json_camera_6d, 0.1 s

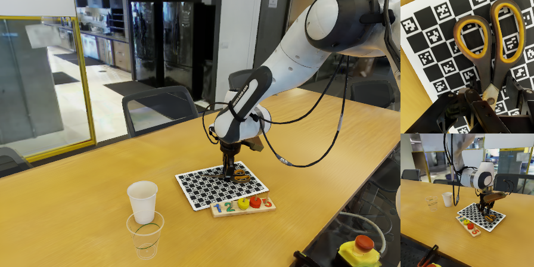R 101 161 1003, -6 88 47, 4 48 -88, 42. Camera 593, 4 -90 -42
{"arm": {"position": [0.101, 0.161, 1.003], "rotation": [0.997, 0.037, 0.063, 0.037, 0.476, -0.879], "gripper": 0.042}}

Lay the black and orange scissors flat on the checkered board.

{"arm": {"position": [0.100, 0.158, 1.005], "rotation": [0.997, 0.033, 0.064, 0.040, 0.479, -0.877], "gripper": 0.002}}
